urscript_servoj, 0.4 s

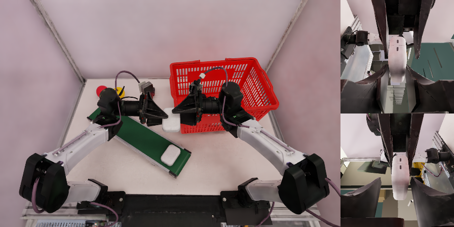R joints 26 75 54 21 -64 89, 215 -16 346, 1 100 -1, 1 -1 -100, 54. L joints -25 76 50 34 67 -98, 216 21 337, 0 -100 0, 0 0 100, 27. Camera -140 -8 872, 56 2 -83, 0 -100 -2
servoj([0.4463, 1.3083, 0.9482, 0.3580, -1.1128, 1.5619]) # right
rq_move(95) # right
servoj([-0.4316, 1.3264, 0.8749, 0.6020, 1.1748, -1.7088]) # left
rq_move(174) # left

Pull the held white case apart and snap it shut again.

servoj([0.4537, 1.3076, 0.9267, 0.3714, -1.1140, 1.5632]) # right
rq_move(98) # right
servoj([-0.4344, 1.3345, 0.8761, 0.6310, 1.1610, -1.7151]) # left
rq_move(255) # left
